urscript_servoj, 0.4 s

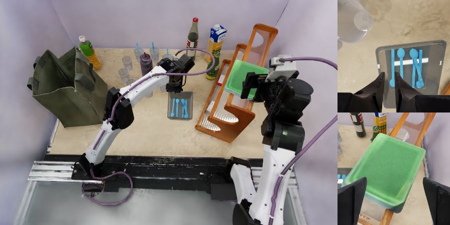R joints -15 43 68 -38 -13 -8, 254 -336 369, 97 -3 -24, 0 -100 9, 90. L joints -45 138 135 -66 -17 -37, 390 -47 104, 44 -2 -90, -9 -100 -2, 15. Camera -144 -34 890, 46 1 -89, 2 -100 0
servoj([-0.2543, 0.7496, 1.1881, -0.6675, -0.2204, -0.1432]) # right
rq_move(0) # right
servoj([-0.7857, 2.4118, 2.3566, -1.1546, -0.3052, -0.6507]) # left
rq_move(212) # left

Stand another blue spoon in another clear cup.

servoj([-0.8072, 2.4574, 2.3331, -1.1977, -0.2799, -0.6861]) # left
rq_move(215) # left
